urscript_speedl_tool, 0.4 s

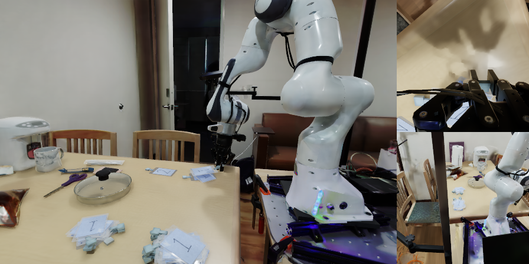R 106 389 900, -15 98 -15, 70 0 -71, 22. Camera 417, 0 23 97, 100 -1 0

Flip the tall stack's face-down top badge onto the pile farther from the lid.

speedl(in_tool([-0.005, 0.001, -0.020, 0.01, 0.00, 0.02]), a=5)
rq_move(74)
